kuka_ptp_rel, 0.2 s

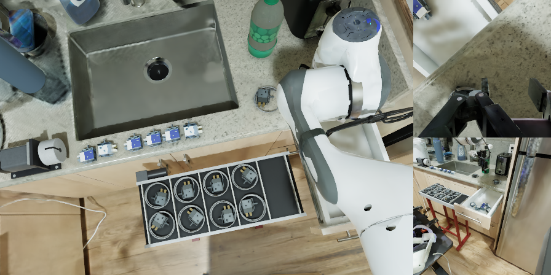R joints -5 40 1 -76 -11 121 32, 757 -95 99, 8 -15 -98, 54 84 -9, 52. Camera 444 181 850, 26 5 -97, -4 -100 -6

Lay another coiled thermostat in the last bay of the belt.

PTP_REL {A1 -2.08, A2 2.89, A3 -1.52, A4 4.91, A5 0.84, A6 -0.35, A7 2.10}
GRIP(51.8)
